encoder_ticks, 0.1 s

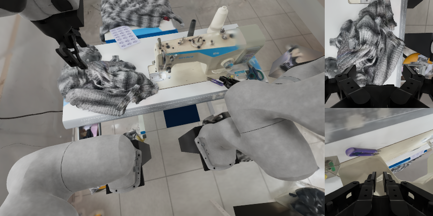R joints -82 10 17 -168 91 118 -14, 282 -364 75, 83 36 -42, -17 89 43, 14. L joints 1 -40 0 -152 0 113 45, 340 234 320, 3 0 -100, -100 -1 -3, 85. Camera -6 34 660, 31 -6 -95, -20 -98 0
1116,2166,2246,138,3080,3392,1887,14,2055,1589,2048,315,2045,3338,2565,85

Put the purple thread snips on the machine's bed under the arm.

1127,2091,2256,101,3022,3454,1881,30,2055,1589,2048,315,2045,3338,2565,85
